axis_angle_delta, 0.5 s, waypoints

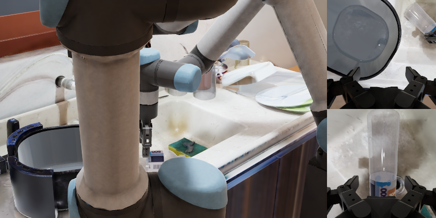R 477 5 -25, 1 4 -100, 82 -58 -1, 85. L 362 215 195, 0 1 -100, 9 -100 -1, 85. Camera -449 796 636, 67 -63 -40, -69 -73 0

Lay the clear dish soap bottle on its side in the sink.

right position: 0.1 0.0 4.2; rotation: 0.56 -0.83 0.01 0.5; gripper: 8.5
left position: 0.0 0.0 0.0; gripper: 8.5
